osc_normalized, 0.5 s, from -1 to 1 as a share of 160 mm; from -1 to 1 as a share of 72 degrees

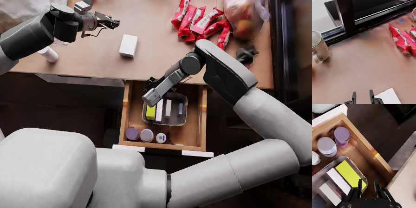R 306 -117 40, -19 54 -82, 68 68 29, 27. L 584 46 95, 59 -30 -75, -47 -88 -2, 32. Camera 108 -161 759, 22 2 -98, 7 -100 0

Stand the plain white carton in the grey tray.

[0.326, 0.255, 0.078, 0.060, 0.102, -0.488, 0.25, -0.003, 0.000, 0.002, 0.000, 0.000, 0.000, 0.14]
